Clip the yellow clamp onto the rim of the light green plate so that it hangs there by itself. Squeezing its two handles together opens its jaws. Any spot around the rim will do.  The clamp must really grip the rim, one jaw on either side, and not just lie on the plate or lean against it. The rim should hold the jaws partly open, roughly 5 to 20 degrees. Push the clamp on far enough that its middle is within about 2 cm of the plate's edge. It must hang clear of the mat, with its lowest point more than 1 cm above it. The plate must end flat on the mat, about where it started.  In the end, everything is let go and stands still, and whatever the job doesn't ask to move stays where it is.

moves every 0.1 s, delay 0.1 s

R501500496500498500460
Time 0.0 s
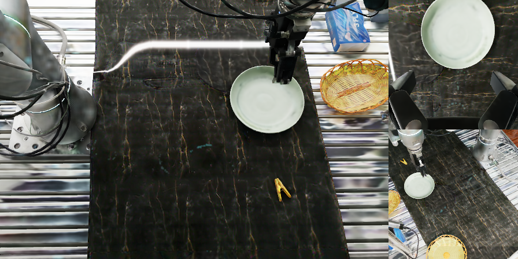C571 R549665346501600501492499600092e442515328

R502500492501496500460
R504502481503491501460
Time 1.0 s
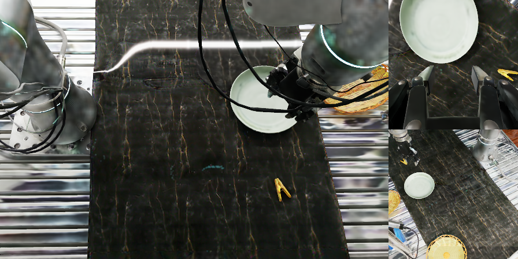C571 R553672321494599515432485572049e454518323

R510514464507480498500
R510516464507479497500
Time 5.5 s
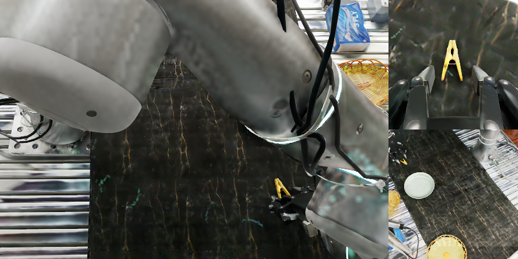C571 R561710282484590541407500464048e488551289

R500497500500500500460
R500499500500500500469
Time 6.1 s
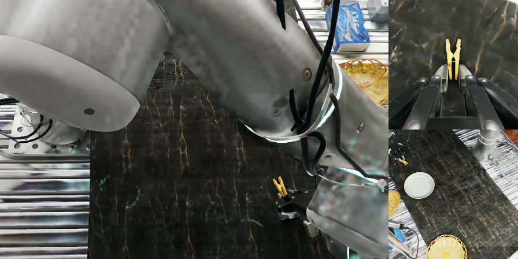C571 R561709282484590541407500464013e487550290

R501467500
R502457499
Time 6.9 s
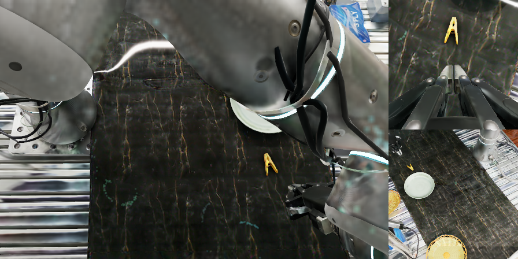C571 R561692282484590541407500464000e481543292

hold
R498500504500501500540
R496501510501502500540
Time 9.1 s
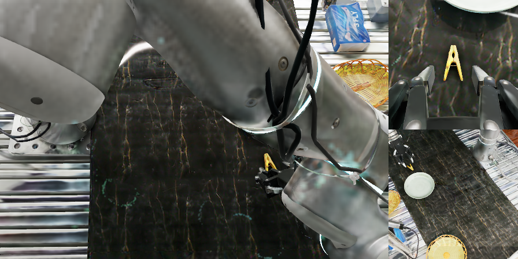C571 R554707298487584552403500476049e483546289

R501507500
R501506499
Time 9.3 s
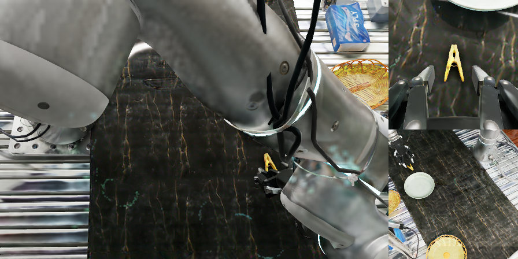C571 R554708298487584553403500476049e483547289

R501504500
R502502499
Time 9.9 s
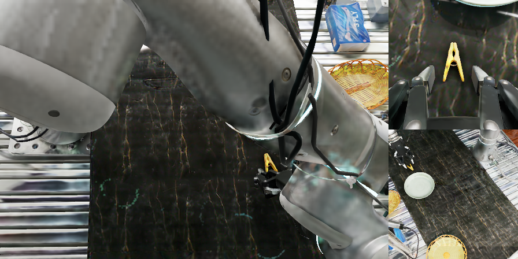C571 R555710298487584553403500476032e484548288

R501499500500500500468
R500500500500500500485
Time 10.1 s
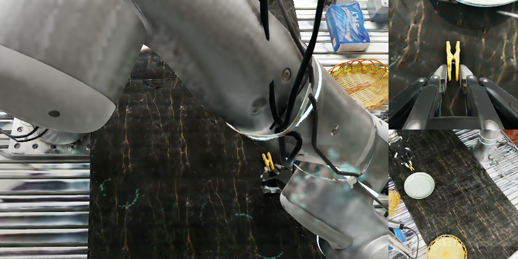C571 R555709298487584553403500476013e484548288

R500500500500500500487
R500492500500500500487
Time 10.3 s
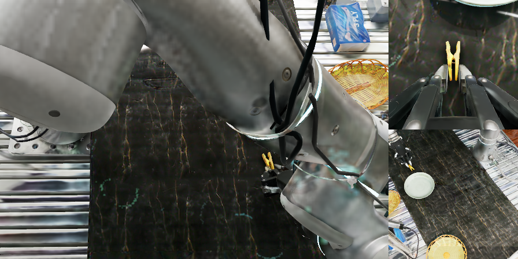C571 R555709298487584553403500476013e484548288

R500483500500500500487
R501468499
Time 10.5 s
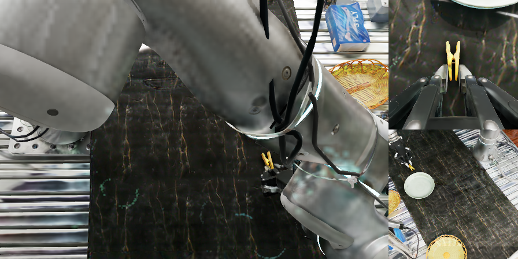C571 R554707299486584553403499476013e483546289

R502458499
R503462497
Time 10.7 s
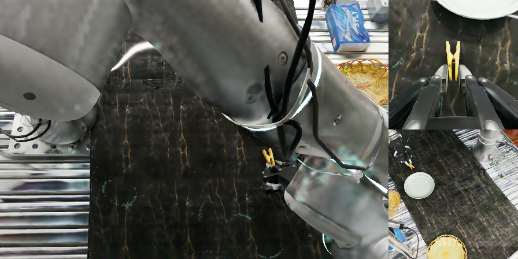C571 R554700299486584553403499476013e480543290

R503470497
R501484497
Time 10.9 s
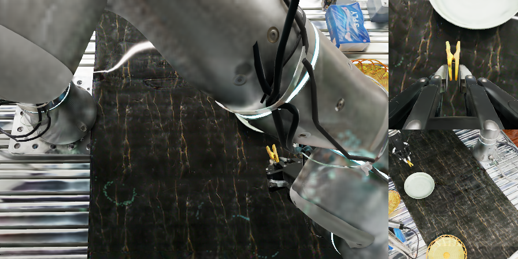C571 R555694299486584553403500476013e477540291

R500494498
R499499498
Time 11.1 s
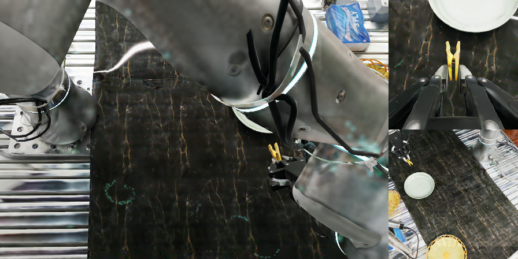C571 R555692299487584553403500476013e476539291

hold
hold
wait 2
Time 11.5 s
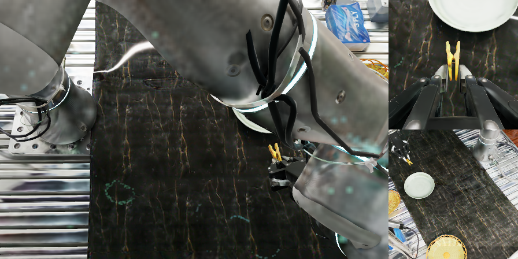C571 R555692298487584553403500476013e476539291

hold
hold
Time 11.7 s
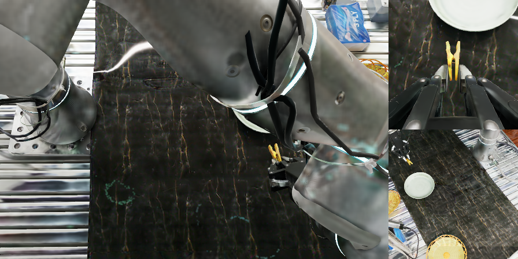C571 R555692298487584553403500476013e476539292

hold
R498499504497501500490
R495497507494501500490
R488493519488503499490
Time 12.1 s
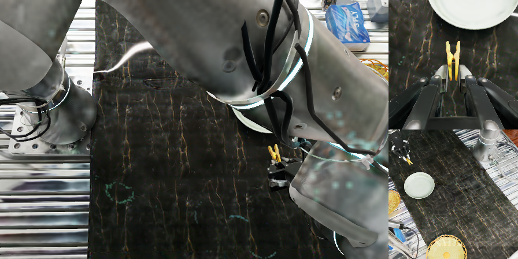C571 R554692298488586549402499478013e474536294

R482492529482505498490
R470491539478504498490
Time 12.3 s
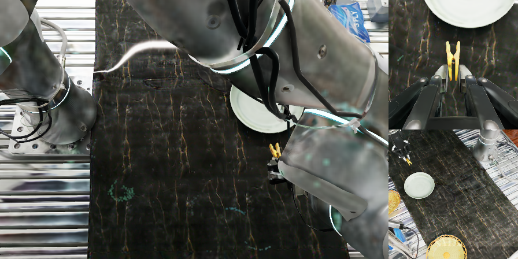C571 R555690301493592538401499485013e469530302

R463493543476505499490
R462497540478504499490
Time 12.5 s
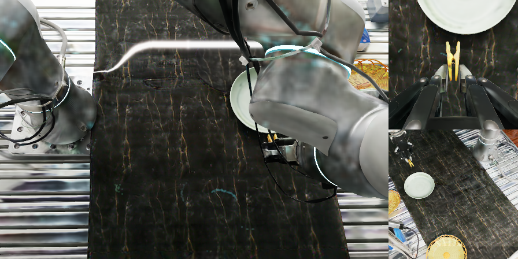C571 R551687308497598521400499492013e461523312

R464500535480502498490
R468502527482503498490
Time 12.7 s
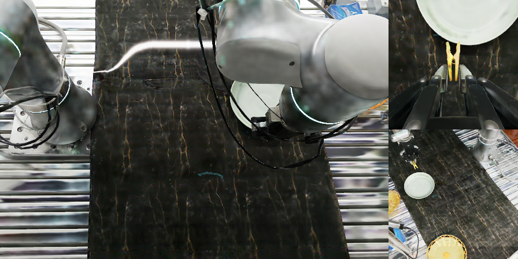C571 R547686314500600507400500497013e454519319

R470502525484503498490
R474502521485503497490
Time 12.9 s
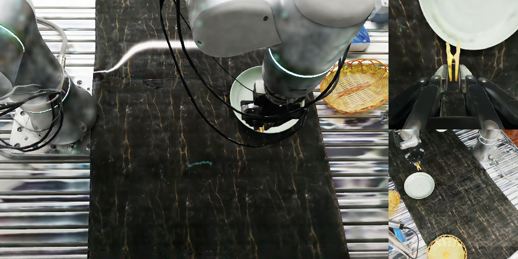C571 R543685319502600494400502501013e449517324

R477502520485503497490
R478502519485503497490
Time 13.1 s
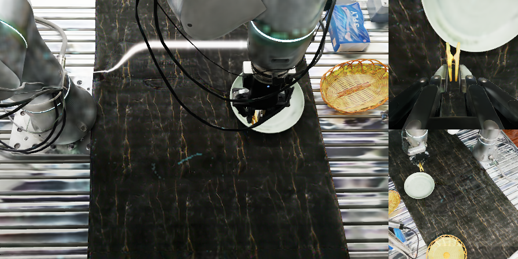C571 R540685323505598483400506505013e446516326

R480502519485502496490
R481502520484503495490
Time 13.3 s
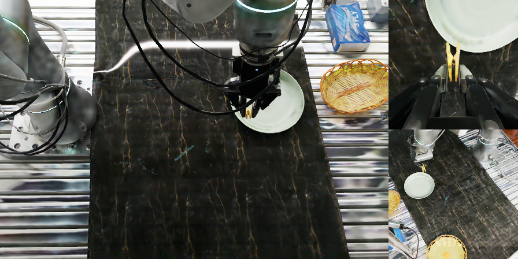C571 R537685326508596472401511508013e444515328

R481502521483504495490
R482501526481503494490
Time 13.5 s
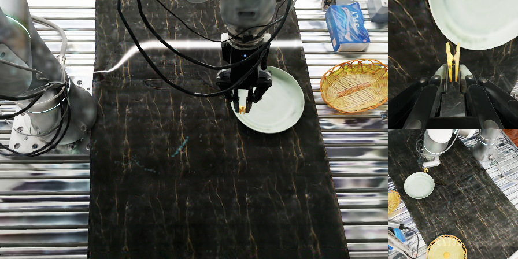C571 R533685328510591460402516513013e445515330

R484502531479503493490
R485504536478502491490
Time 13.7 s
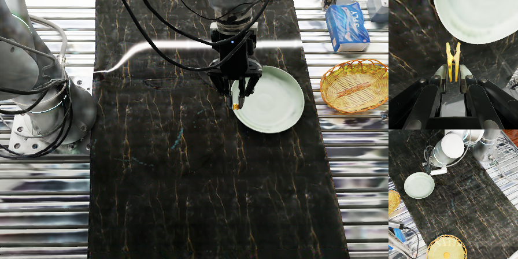C571 R529684331512583445404525516013e449517335

R487506539477502490490
R488509538478501491490e552529559
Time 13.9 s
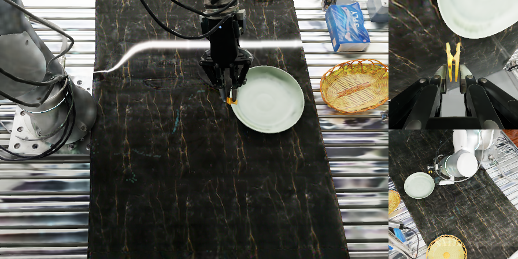C571 R526684336516570431408536515013e458520344

R491512536480501492490e548536565
R494515530485500493490
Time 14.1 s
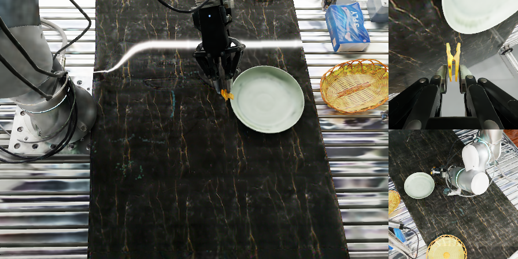C571 R524684339518561423410542512013e464524353

R498517524487500494490
R500515514492500497490
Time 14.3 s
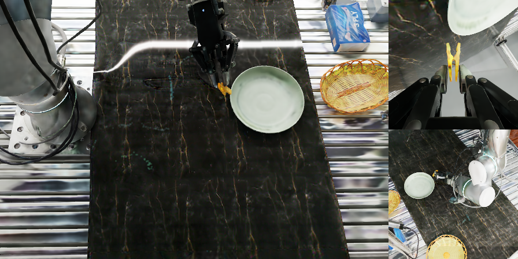C571 R523687345522549416414550507013e472533366

R502515509
R502507503
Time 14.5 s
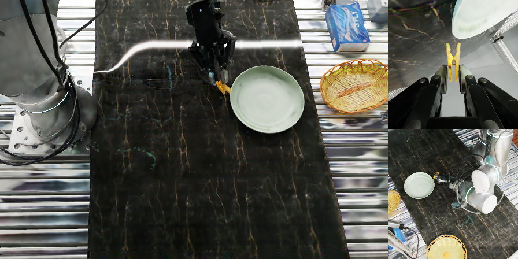C571 R523690347522547414414550505013e474536371

R502503501
R501501502
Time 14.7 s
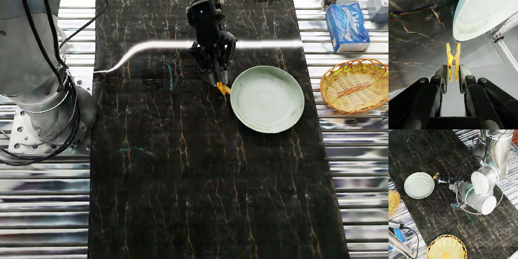C571 R523690346522547414414550505013e475537371

R501501502
R501501502
R501501502
R500501502
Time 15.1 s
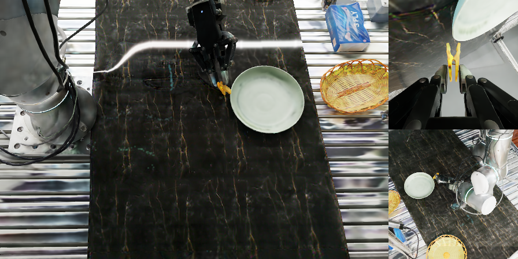C571 R524690347522547414414550506013e475537371

hold
hold
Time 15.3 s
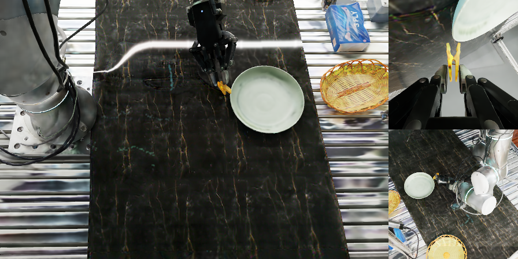C571 R524691347522547414414550505013e475537371

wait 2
R502502499
R503504497
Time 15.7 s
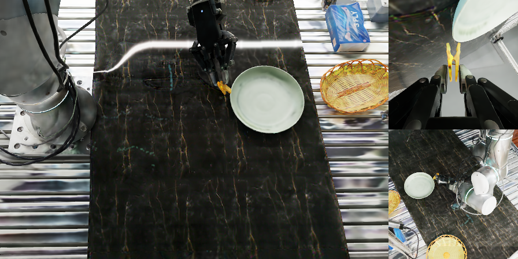C571 R524691347522547415414550505013e475537372

R504506497
R504507497
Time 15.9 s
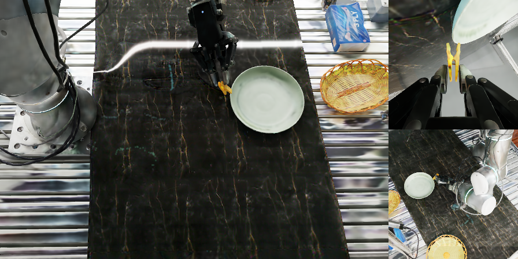C571 R524692347522547415414550505013e475538372

R504507497
R504506497
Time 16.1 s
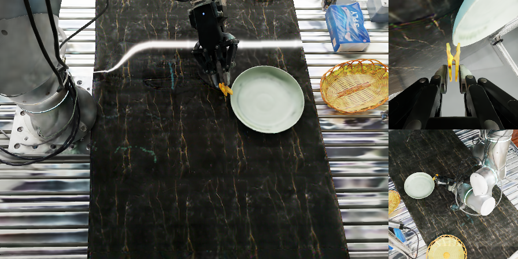C571 R525693347522547415413550505013e476539373

R504506498
R504505498
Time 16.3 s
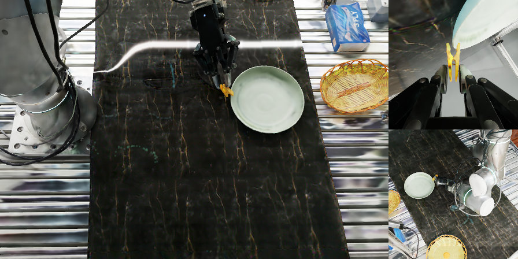C571 R526695347522547415413550505013e477539373

R503505498
R503505498
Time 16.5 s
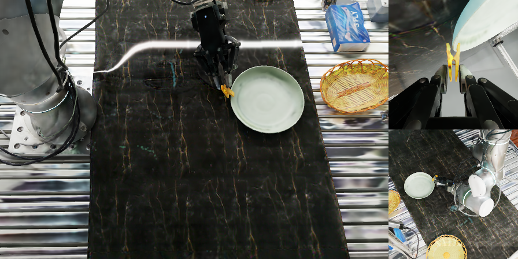C571 R526696347522547415413550505013e478540374

R503504498
R503503498
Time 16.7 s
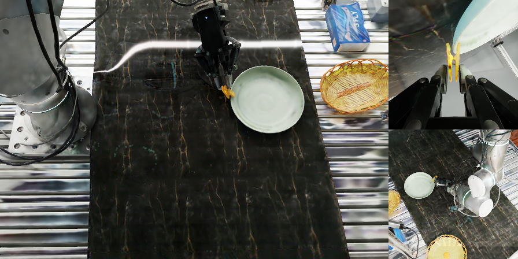C571 R527697347522547415413550505013e478541374

R502503498
R502502498
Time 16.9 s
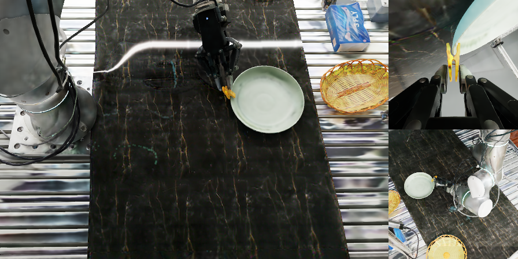C571 R527697347522547415413550505013e479541374

R501501498
hold
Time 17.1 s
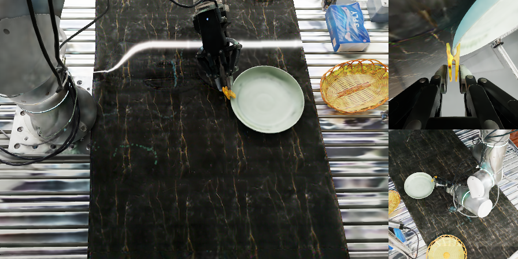C571 R528697346522547414414550505013e479541375

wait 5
R500500500500500500531
R500500500500500500531
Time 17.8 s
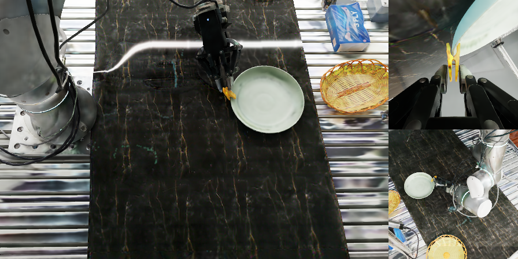C571 R528697346522547414414550505013e479542374

R500499500500500500531
R500499501500500500520
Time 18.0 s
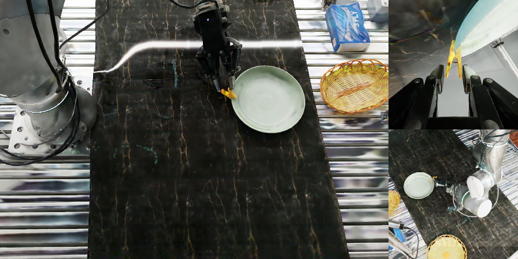C571 R528697346522547414414550505037e479542374

R499498501500500500507
R498496501
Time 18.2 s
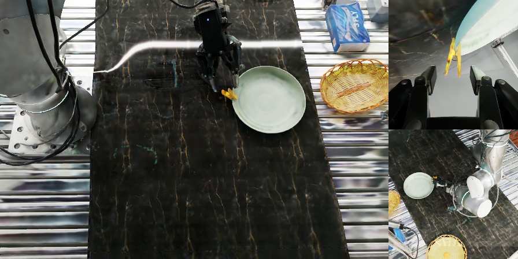C571 R528697346522547414414550505044e479541374

R495490503
R493484506
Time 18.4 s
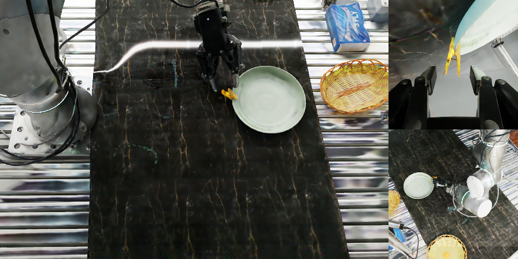C571 R527696346521547414414550506044e478540374

R490476510
R487472513
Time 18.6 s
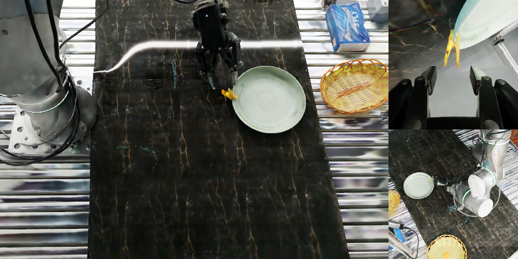C571 R525692347521547414414550506044e476538372

R487472514
R488474513
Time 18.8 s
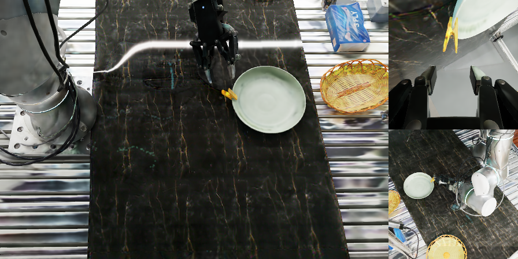C571 R523686349521547414414550506044e473535371

R492481509
R495487507
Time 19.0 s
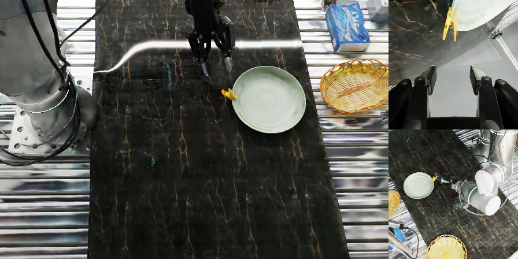C571 R521682351521547414414550506044e470533369

R496494503
R498497502
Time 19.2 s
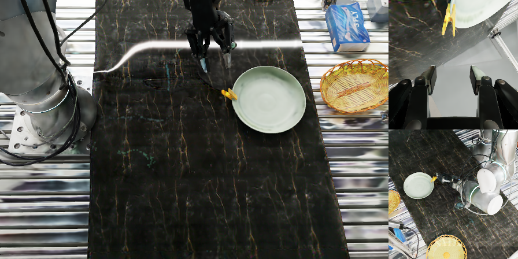C571 R521681352522547414414550506044e469532369

R498499501
hold
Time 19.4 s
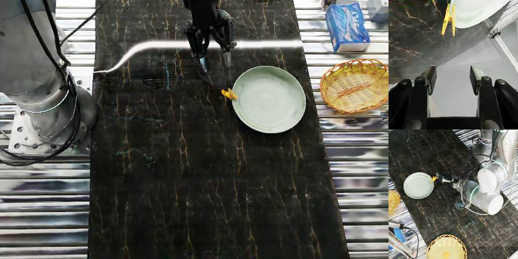C571 R521681352522547414414550506044e469532369

hold
hold
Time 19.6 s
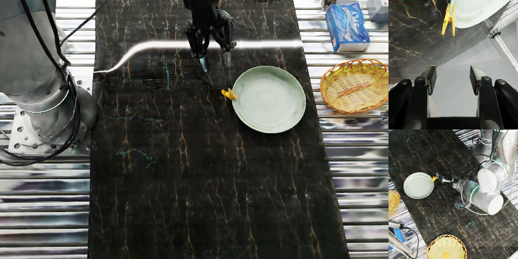C571 R520681352522547414414550506044e469532369

hold
hold
